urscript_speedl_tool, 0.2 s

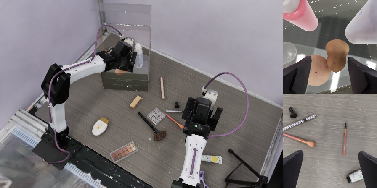R 255 1016 545, 33 62 71, 91 -1 -42, 88. L -78 1063 869, 24 67 70, 94 0 -33, 58. Camera 1215, 0 84 54, 100 0 0

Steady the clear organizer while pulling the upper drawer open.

speedl(in_tool([-0.023, -0.134, 0.028, 0.10, 0.12, -0.08]), a=5) # right
rq_move(0) # right
speedl(in_tool([0.001, -0.019, -0.053, 0.00, 0.00, 0.00]), a=5) # left
rq_move(88) # left
